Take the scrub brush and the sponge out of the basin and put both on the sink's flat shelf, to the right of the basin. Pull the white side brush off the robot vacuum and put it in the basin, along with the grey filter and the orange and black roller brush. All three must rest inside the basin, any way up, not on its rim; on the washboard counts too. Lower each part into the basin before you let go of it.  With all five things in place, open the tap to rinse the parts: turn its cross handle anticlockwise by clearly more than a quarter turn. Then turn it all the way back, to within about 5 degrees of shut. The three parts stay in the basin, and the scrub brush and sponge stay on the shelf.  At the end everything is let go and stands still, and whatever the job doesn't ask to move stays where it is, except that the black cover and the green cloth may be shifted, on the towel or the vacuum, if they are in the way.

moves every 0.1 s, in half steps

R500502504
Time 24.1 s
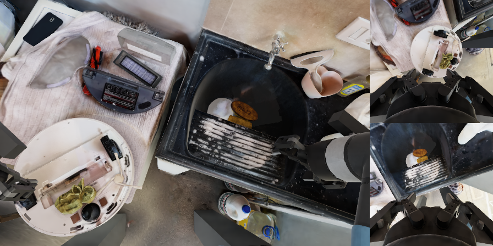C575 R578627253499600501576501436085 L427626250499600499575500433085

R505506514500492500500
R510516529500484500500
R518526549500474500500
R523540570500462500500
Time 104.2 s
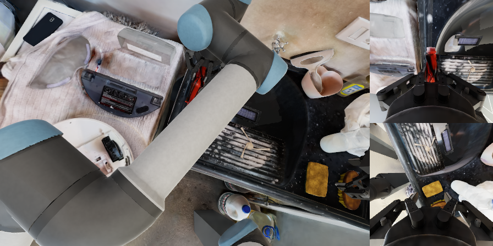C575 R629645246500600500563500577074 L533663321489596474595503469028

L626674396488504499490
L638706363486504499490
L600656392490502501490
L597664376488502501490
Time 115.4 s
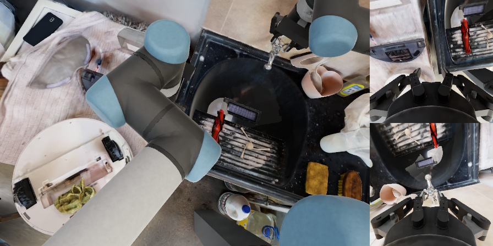C575 R592643345509599507413504550037 L499652290495599487587498451060

R500504498481294487500
R500504500481298487500
R500504500485338489500
R500504500489378493500
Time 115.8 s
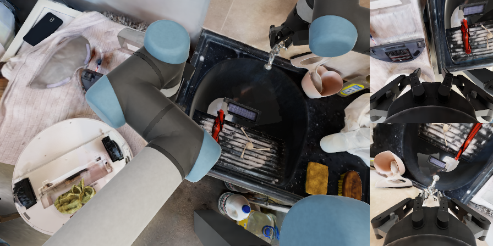C575 R592643345509599507402510483037 L499652290495599487587498451060

R500504500492418495500
R500504500496452498500
R500504500498476498500
R500504500498488500500
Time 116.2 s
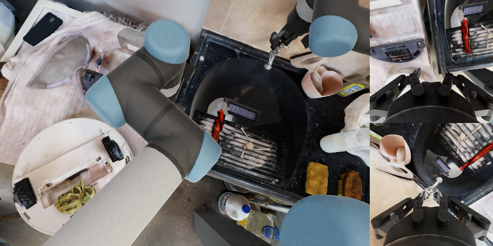C575 R593643345509599507410511458037 L499652290495599487587498451060

R500504500
R500504498
R500504498
R500504498
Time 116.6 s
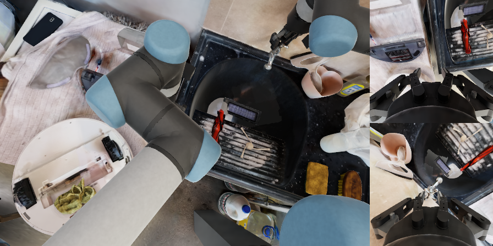C575 R592643345509599507411511455037 L499652290495599487587498451060

R502504500
R502504500
R502504500
hold
R502502500502532502500
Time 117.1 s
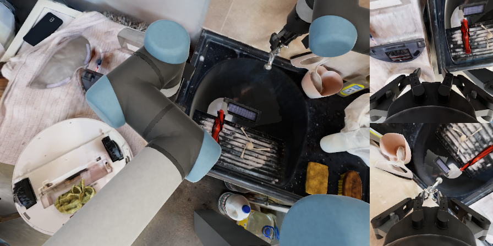C575 R592644345508599506411510456037 L499652290495599487587498451060

R502500500504560504500
R502500500508604505500
R500500500513638509500
R500498500515664509500
